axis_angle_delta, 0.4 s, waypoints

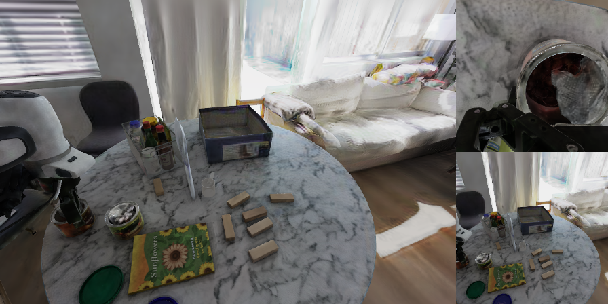R 349 81 35, -7 2 -100, 31 95 0, 88. Camera 296 -466 504, 67 47 -57, 57 -82 1

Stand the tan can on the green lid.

position: 0.1 -0.1 0.3; rotation: -0.12 -0.99 0.01 0.2; gripper: 8.8
